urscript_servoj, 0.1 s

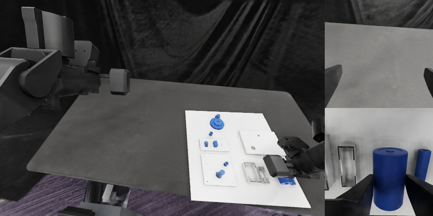R joints -26 86 53 -57 0 -30, 214 -355 51, -1 0 -100, 7 -100 -1, 28. L joints -2 69 74 -43 0 -1, 352 241 290, 79 -2 -62, -1 -100 2, 86. Camera 43 40 553, 64 7 -77, 10 -99 0
servoj([-0.4567, 1.5028, 0.9289, -1.0008, -0.0023, -0.5273]) # right
rq_move(171) # right
servoj([-0.0288, 1.2025, 1.2915, -0.7575, 0.0001, -0.0256]) # left
rq_move(0) # left

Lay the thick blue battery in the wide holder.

servoj([-0.4322, 1.4739, 0.9517, -1.0504, -0.0024, -0.4990]) # right
rq_move(255) # right
